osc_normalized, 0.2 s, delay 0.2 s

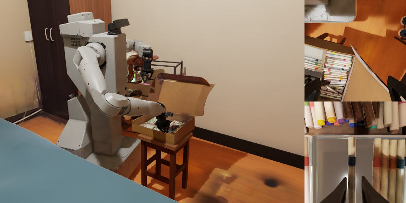R 462 1 26, 11 38 -92, 96 -28 0, 20. L 219 268 301, -3 -4 -100, 0 100 -4, 89. Camera 973 -1649 877, -33 88 -34, 94 35 0

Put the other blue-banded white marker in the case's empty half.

[0.001, 0.000, 0.000, 0.000, 0.000, 0.000, 0.54, 0.000, 0.000, 0.000, 0.000, 0.000, 0.000, -0.98]
